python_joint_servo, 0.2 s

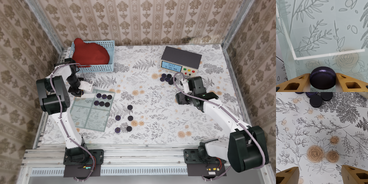R joints 14 70 40 -25 -1 -1, 298 -226 90, 54 14 -83, 26 -96 0, 50. L joints 10 119 85 -56 0 108, 376 378 15, -1 0 -100, -99 12 1, 29. Camera -156 -6 944, 49 3 -87, 0 -100 -4
right.servo_j([0.252, 1.224, 0.695, -0.441, -0.015, -0.012])
right.gripper.move(0.050)
left.servo_j([0.169, 2.081, 1.487, -0.983, -0.001, 1.887])
left.gripper.move(0.029)

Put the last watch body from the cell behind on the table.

left.servo_j([0.169, 2.065, 1.528, -1.045, -0.002, 1.881])
left.gripper.move(0.018)
